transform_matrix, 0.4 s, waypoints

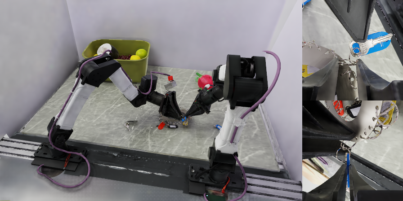R 231 -183 97, 3 66 -75, -24 -73 -64, 4. L 239 -150 75, -32 -94 -8, -91 28 32, 23. Camera -452 -143 705, 77 14 -62, 17 -98 0
right matrix: 0.970 -0.240 0.035 0.231 -0.203 -0.727 0.656 -0.183 -0.132 -0.644 -0.754 0.097; gripper: 0.004
left matrix: 0.277 -0.907 -0.317 0.239 -0.175 0.276 -0.945 -0.150 0.945 0.317 -0.083 0.075; gripper: 0.023

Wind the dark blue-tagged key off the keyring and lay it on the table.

right matrix: 0.970 -0.242 0.030 0.232 -0.198 -0.711 0.675 -0.181 -0.142 -0.661 -0.737 0.100; gripper: 0.000
left matrix: 0.283 -0.905 -0.319 0.239 -0.182 0.276 -0.944 -0.149 0.942 0.325 -0.087 0.074; gripper: 0.012
